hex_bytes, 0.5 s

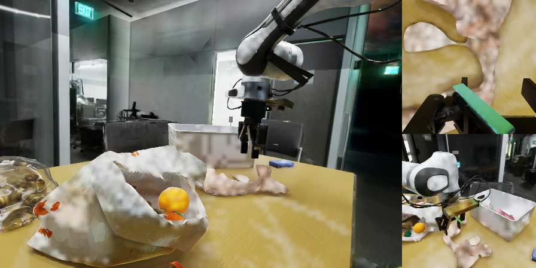R 162 141 661, 0 100 -3, 26 -3 -97, 68. Camera 267, 1 13 99, 100 -7 0

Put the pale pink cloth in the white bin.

8038328607F18058033A5
